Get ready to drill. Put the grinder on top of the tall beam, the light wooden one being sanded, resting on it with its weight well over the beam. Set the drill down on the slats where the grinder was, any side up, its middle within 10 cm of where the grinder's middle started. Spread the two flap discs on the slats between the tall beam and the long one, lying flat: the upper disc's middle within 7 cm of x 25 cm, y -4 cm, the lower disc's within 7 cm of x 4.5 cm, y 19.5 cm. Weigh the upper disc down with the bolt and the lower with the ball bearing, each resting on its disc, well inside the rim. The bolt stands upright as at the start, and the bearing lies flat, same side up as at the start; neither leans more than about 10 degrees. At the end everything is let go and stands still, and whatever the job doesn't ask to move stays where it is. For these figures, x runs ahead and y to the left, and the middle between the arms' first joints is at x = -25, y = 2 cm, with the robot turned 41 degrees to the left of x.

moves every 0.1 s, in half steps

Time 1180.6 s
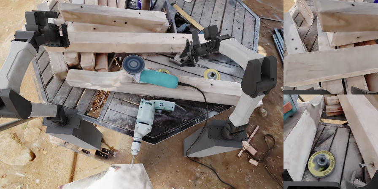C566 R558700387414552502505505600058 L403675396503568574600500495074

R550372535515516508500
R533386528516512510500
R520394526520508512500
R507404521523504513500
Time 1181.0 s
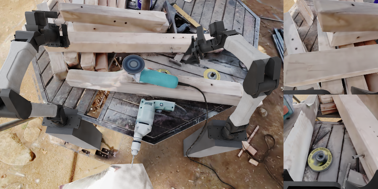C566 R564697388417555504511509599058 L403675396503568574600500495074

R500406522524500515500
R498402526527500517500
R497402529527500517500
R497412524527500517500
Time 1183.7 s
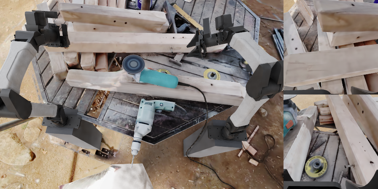C566 R563684392413548510511499599058 L403675396503568574600500495074

hold
hold
hold
hold
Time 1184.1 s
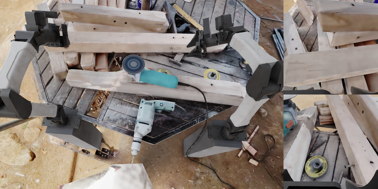C566 R563684391413548510511499599058 L403675396503568574600500495074

done
